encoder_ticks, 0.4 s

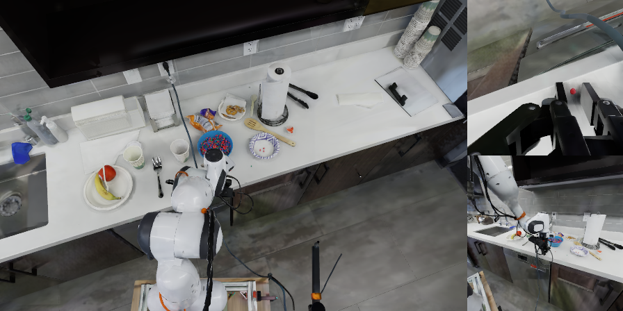R joints 1 9 -10 -140 3 150 -9, 484 -80 13, 0 0 -100, 7 100 0, 21. Camera -52 -147 1360, 47 -1 -88, -1 -100 0
2063,2147,1930,459,2088,3750,1951,21

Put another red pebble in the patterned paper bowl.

2057,2142,1936,452,2090,3754,1948,19
